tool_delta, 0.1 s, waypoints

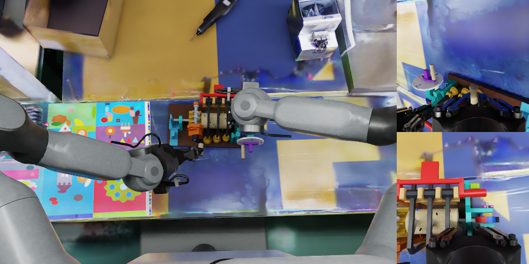R 127 1046 321, -1 98 20, 100 1 -3, 10. L 4 1040 225, 51 80 33, -84 54 -1, 15. Camera 1135, 0 96 26, 100 0 0

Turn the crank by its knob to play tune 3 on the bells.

R493501503500499500490 L497484482504500501485
